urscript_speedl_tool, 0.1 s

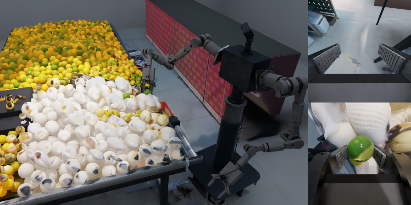R -52 1060 1701, -6 91 -41, -97 5 25, 54. L 346 1245 900, -67 65 -36, -49 -2 87, 81. Base. Head -37 34. Camera 1150, 0 56 83, 100 0 0

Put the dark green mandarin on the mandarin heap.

speedl(in_tool([0.000, 0.001, -0.177, 0.00, 0.00, 0.00]), a=5) # right
rq_move(90) # right
speedl(in_tool([0.000, 0.000, 0.000, 0.00, 0.00, 0.00]), a=5) # left
rq_move(0) # left
set_base([0.000, 0.000, 0.00])
set_head([0.00, 0.00])
